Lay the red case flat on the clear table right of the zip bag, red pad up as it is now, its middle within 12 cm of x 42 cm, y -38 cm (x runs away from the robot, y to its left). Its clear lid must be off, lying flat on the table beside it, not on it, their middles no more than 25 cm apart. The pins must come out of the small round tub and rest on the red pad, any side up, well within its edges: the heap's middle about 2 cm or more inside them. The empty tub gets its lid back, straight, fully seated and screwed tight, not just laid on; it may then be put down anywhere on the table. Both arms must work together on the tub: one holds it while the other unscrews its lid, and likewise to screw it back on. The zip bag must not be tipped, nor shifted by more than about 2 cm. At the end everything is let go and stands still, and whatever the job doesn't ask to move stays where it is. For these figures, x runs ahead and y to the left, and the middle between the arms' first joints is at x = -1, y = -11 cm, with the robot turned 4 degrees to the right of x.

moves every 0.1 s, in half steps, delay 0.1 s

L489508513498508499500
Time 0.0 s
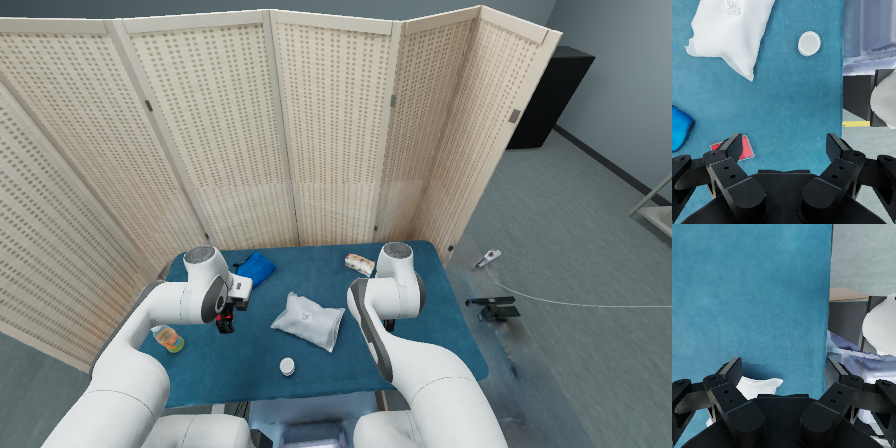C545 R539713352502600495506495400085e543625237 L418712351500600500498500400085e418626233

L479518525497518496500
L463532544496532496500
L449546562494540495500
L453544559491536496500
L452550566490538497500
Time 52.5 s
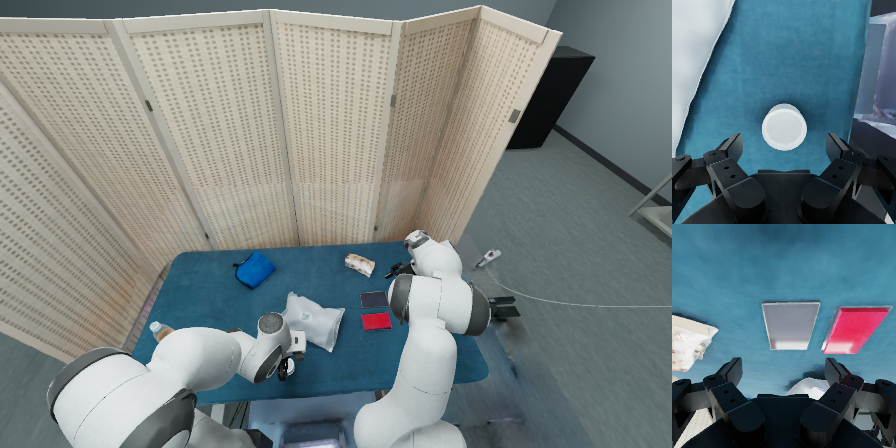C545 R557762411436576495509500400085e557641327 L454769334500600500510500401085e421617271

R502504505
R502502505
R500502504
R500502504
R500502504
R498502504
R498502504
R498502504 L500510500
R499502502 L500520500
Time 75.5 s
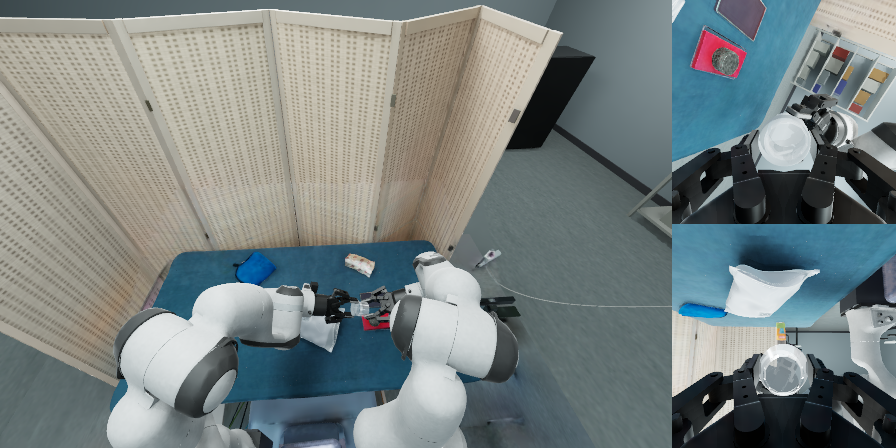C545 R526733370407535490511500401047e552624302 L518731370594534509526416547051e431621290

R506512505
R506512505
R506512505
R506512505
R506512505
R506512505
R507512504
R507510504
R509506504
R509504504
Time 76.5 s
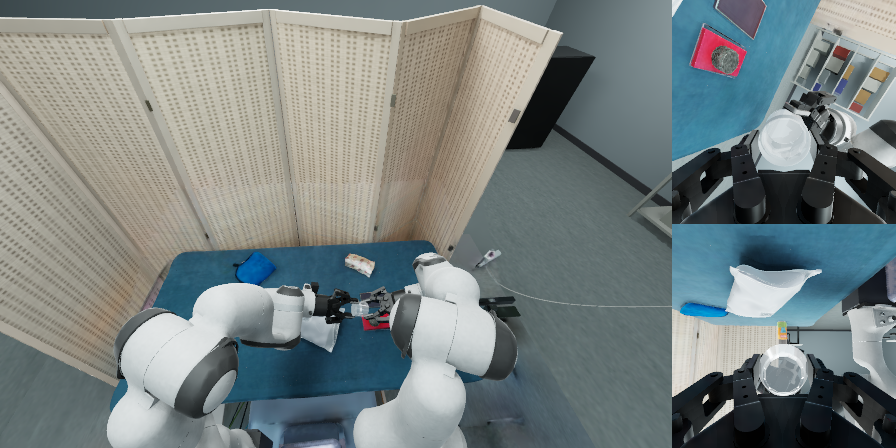C545 R526735370406534491510500400047e552624303 L519731369594534508526416547051e431621290

R509502504
R507502504
R504502504
R503502504
hold
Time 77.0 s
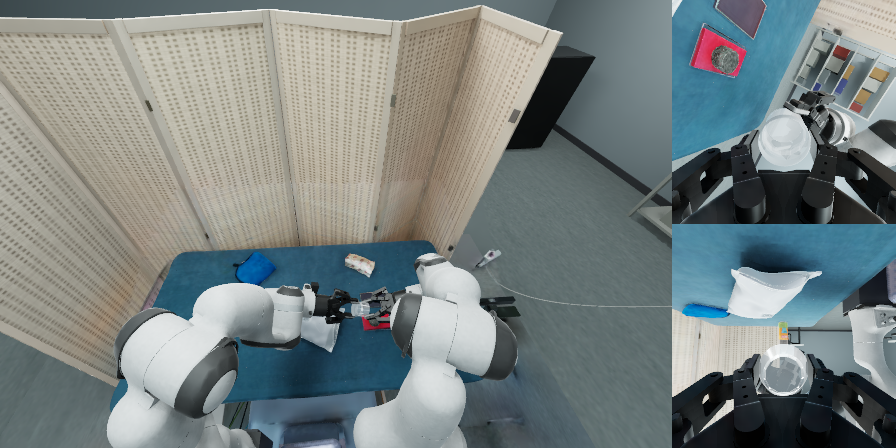C545 R527735370406534491509500400047e552624303 L519731369594534508526416547051e431621290

hold
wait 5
L504498500
L507498499
L513500500
L518504500
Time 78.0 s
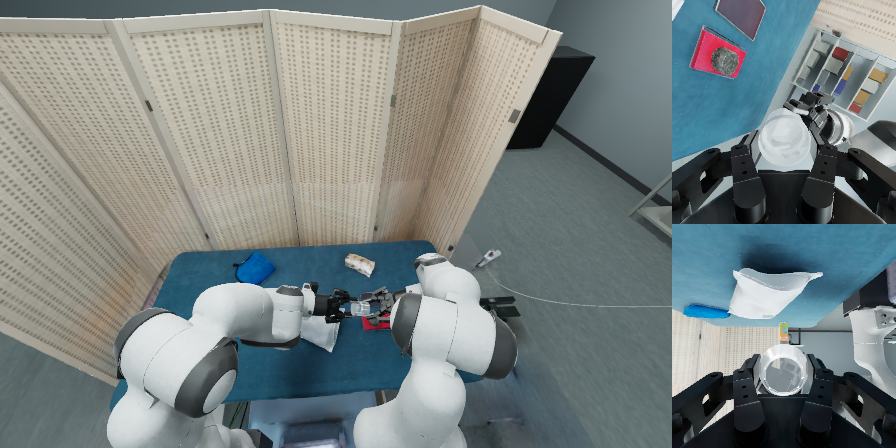C545 R527735371406534492509500400047e552624303 L518730370594533509526416547051e431621290

L522508500
L524512501
L524514501
L526514502
R497498496 L526510502
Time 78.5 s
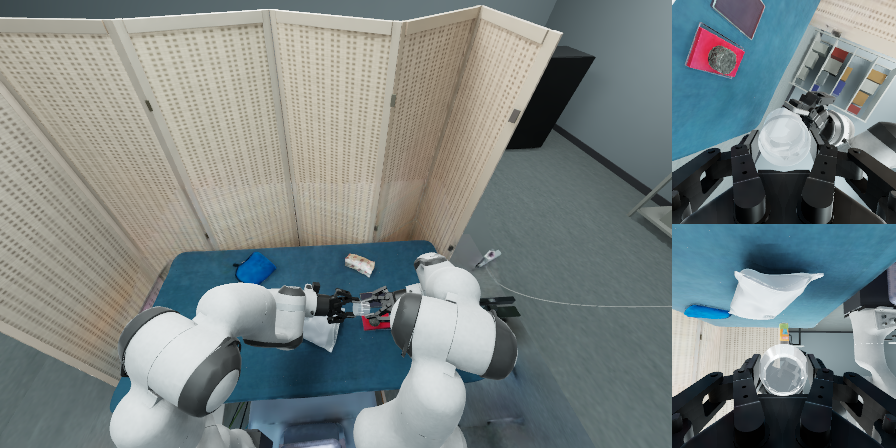C545 R527735371407535492509501400047e552624303 L520731370594533510525416548051e433622291

R497498496 L523506498
R497498496 L517504497
R496498494 L515502496
R496498494 L515502496
R496498494 L515502496
R496498496 L514502498
R496496496 L514502498
R495496497 L514502498525510503490
R495496497 L514502498547518505490
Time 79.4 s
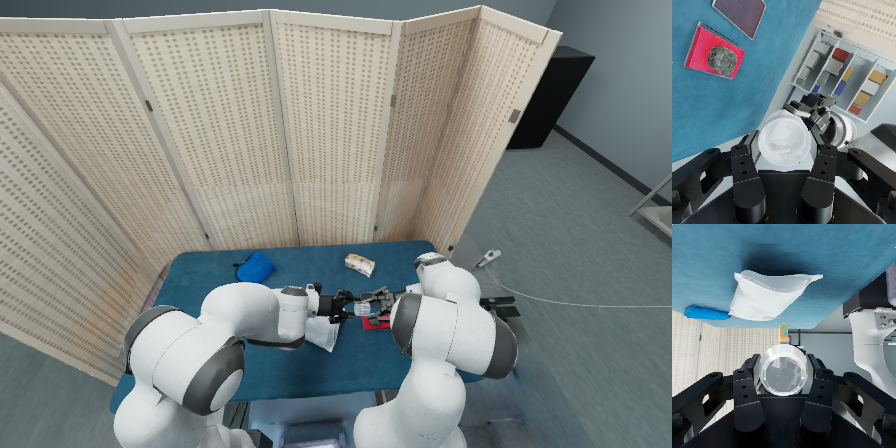C545 R527735371407535492509501400047e552624304 L521732370594534509526416547051e434622292

R495496497 L514502498576528509490
R495496497 L512500499596536509490
R495498497 L509500500615542512490
R496498498 L507500499625546513490
R496498498 L507500499634550513490
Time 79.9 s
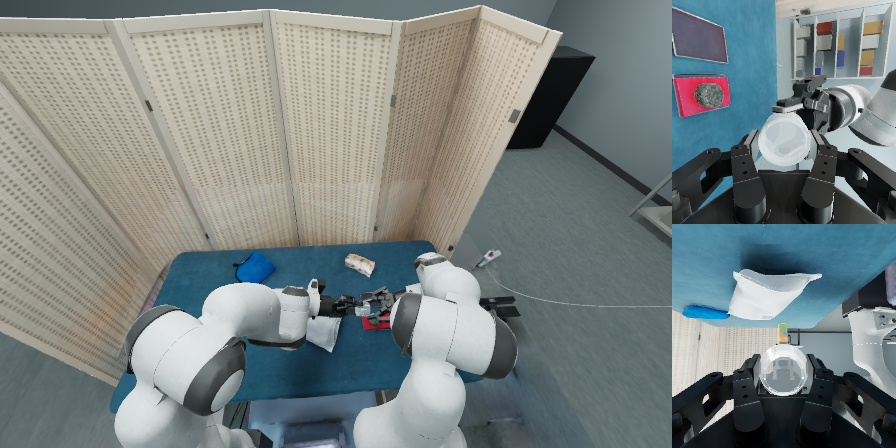C545 R527735371407535491510500400047e552624304 L522732370594534509535407492051e434622292

R496498498 L506500501636550514490
R496498498 L506500501634550513490
R496498498 L506500501632548514490
R496496498 L506500501617544511490
R496496498 L506500501604540511490
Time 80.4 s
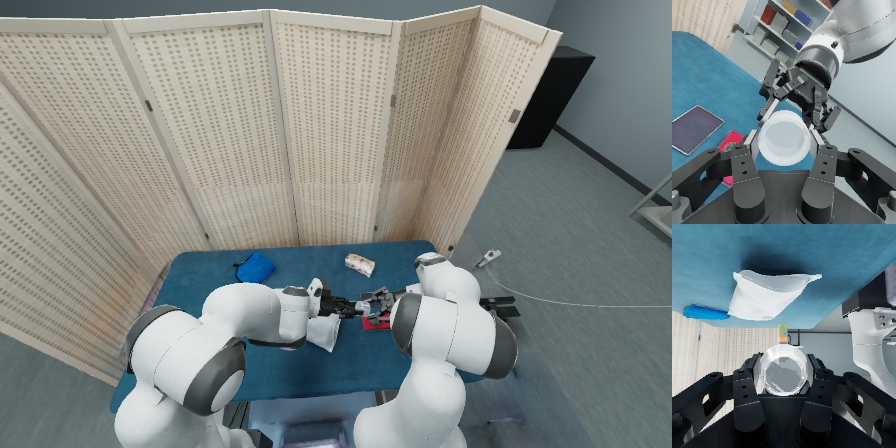C545 R527735371407535491510500400047e552624304 L523732370594534509526452416051e434622292

R496496498 L504500500585532509490
R496496498 L504500500570526508490
R496496498 L504500500553520506490
R495496497 L504500500542516505490
R495496497 L504500500534514503490
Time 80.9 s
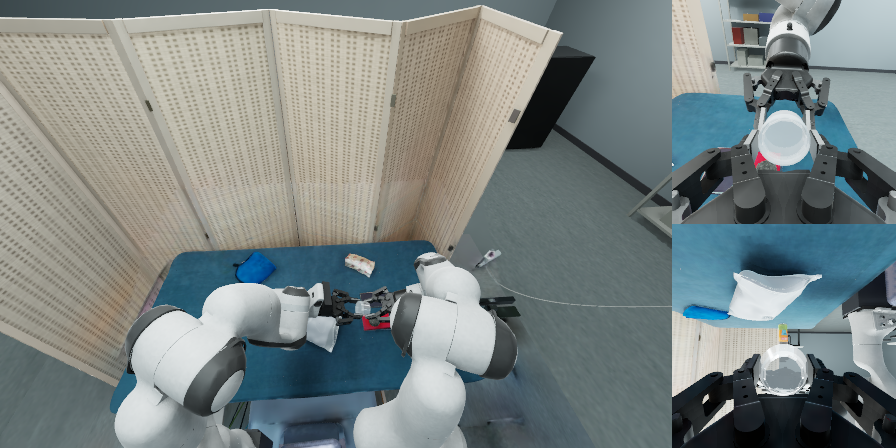C545 R527735371407535491510501400047e552624304 L523732370594534509510499400051e434622292

R495496497 L504500502533514505490
R495496497 L500500500500500500490
R495496497 L500500500500500500490
R495496497
R495496497
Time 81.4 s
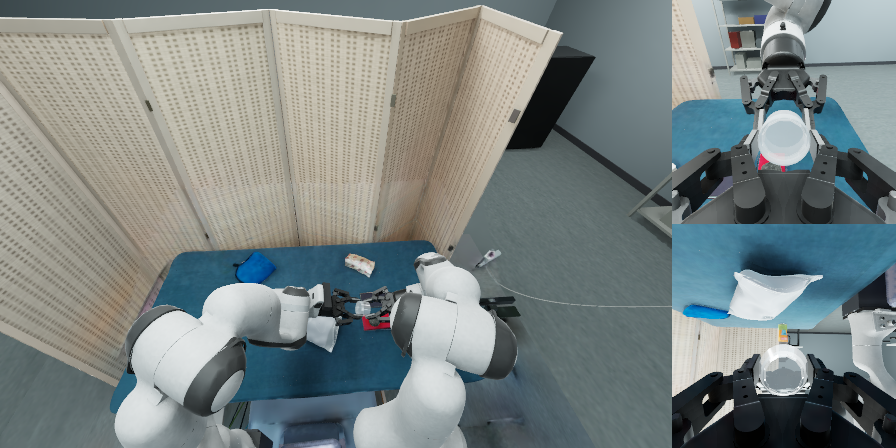C545 R527735371407535491510501401047e552624304 L523732370594534509508503400051e434622292

R495496497
R495496497497502501533
R495496497497502501533
R495496497497502501533
R499500502498502499524
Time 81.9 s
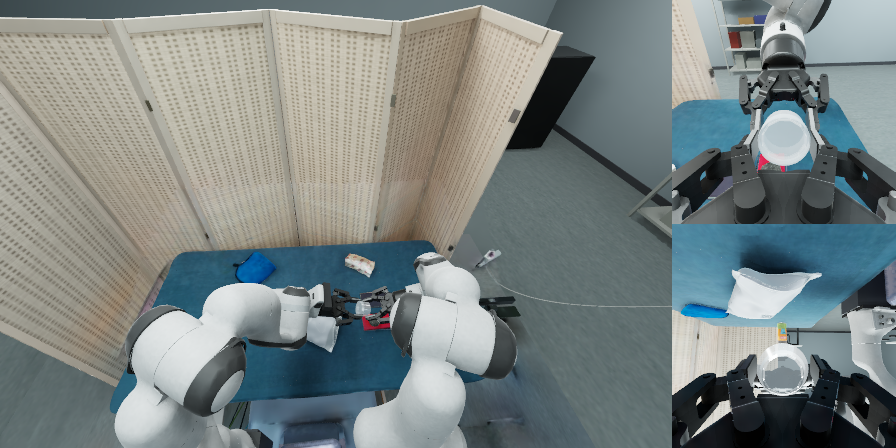C545 R526735370406534490511500401069e552624304 L523731369594534509508503400051e434622292

R508500506501504498511 L495502502
R512500508 L494502504
R513500509 L494502504
R513500509 L496502500
R512500508
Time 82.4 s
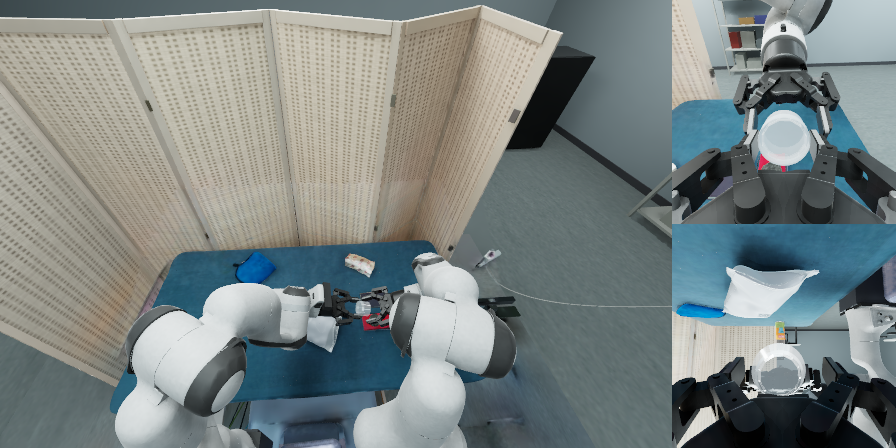C545 R526735370407534489511499401080e552624304 L523731370594534509509503400051e435622292

R508498506
R504498506
R501496503
R499496502
hold
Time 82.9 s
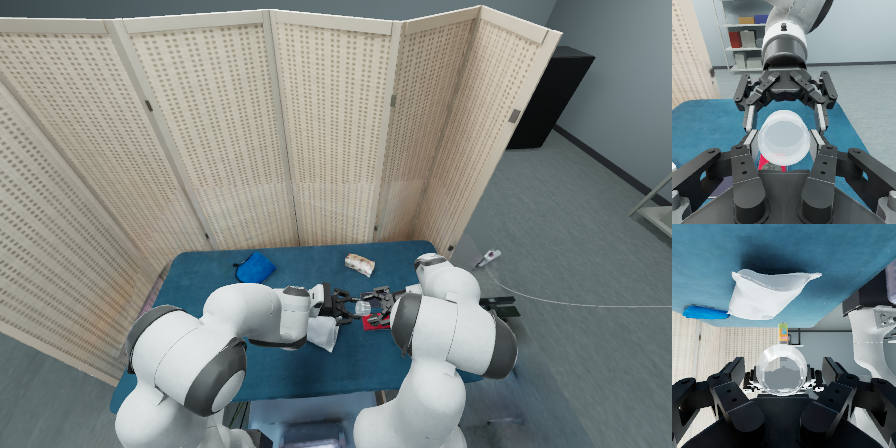C545 R527735370407535491509500400080e552624303 L523732370594534509509503400051e435622292

R517490502
R537484503
R564478505499500497500 L493500496499500502490
R586474502498498495500 L487498494500500504490
R582476496498496495500 L486498493499500506490
R586478493495494491500 L486506484498500517490
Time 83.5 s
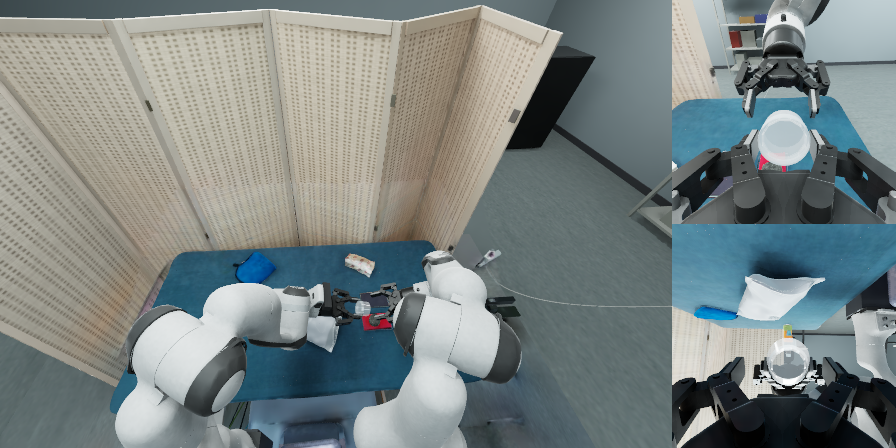C545 R537732373407537495506502400080e554624303 L522732370593535510509503400051e435622291

R586484493495492487500 L490512475497502530490
R573488492495492487500 L494508471497502530490
R579490494495492484500 L500502469496502531490
R584490492495492479500 L502500470497502534490
R576492491494492481500 L501498476497502532490
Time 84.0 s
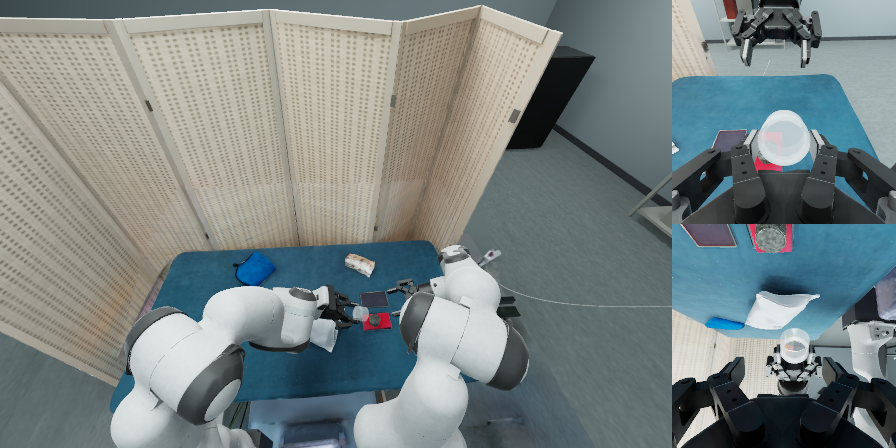C545 R551730375411545496506503400080e556624301 L521737367586550509509502400051e435622289

R583492494495494479500 L503500477497502532490
R588494494495494478500 L504502478498500535490
R580496492496494480500 L503502481498500530490
R555500493495494487500 L506506479498500535490
R529506490493494492500 L505510476498500541490
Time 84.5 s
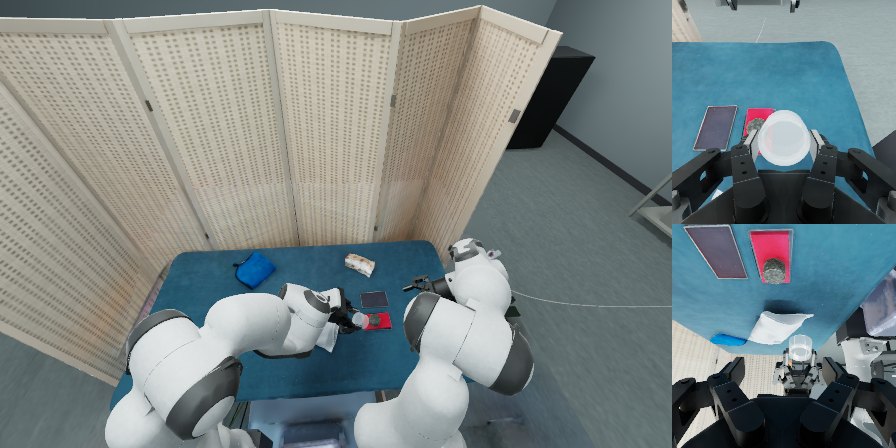C545 R565727376417555496507503400080e558624301 L522741362573568507509500400051e435621286

R511510487491494496500 L505508480498500539490
R504512487493494496500 L508504484500500531490
R502512487493494496500 L506504487501500525490
R502512487493494496500 L502508492501500525490
R501510489494494499500 L499512493500498527490
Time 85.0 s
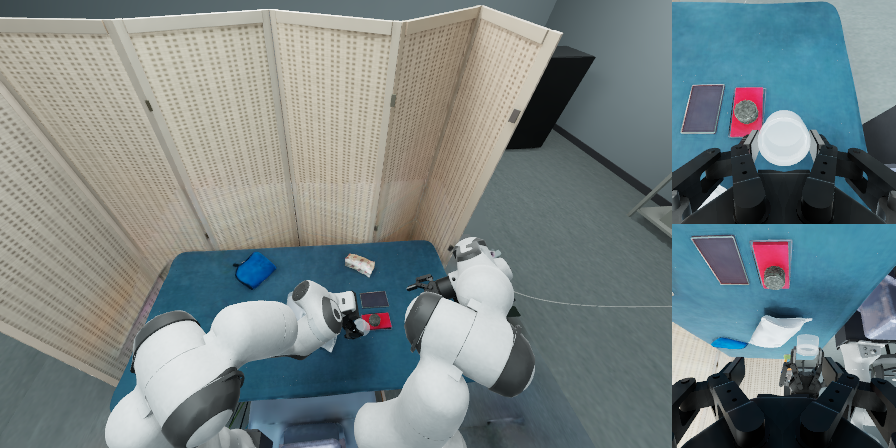C545 R568727375418557496507502400080e558624300 L523744358557582504508499400051e437621285

R500508496496496500500 L500516491502498528490
R498506499 L501518489502498528490
R497506501 L502520487503500526490
R497504501 L502520487501500525490
L500520491501500525490
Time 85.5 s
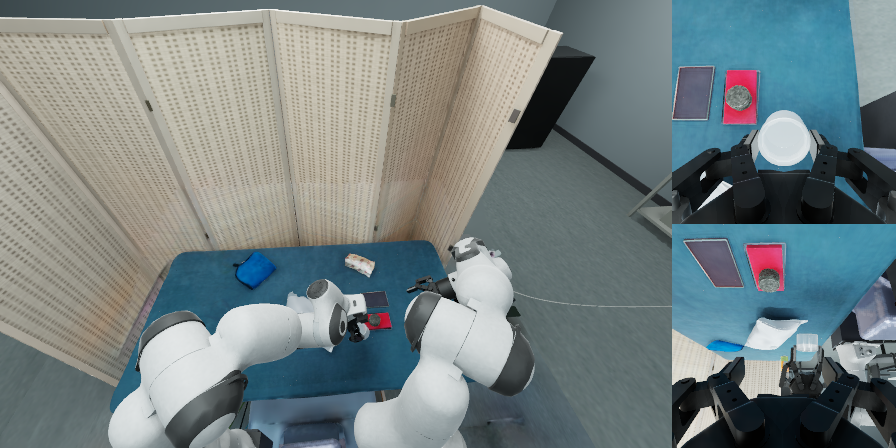C545 R568728374419558493508500400080e558624301 L524747355542591503508499400051e439622285

L500520491500500527490
L502520492500500527490
L505528489497500532490
L511538487498500541490
L512560488498500546490
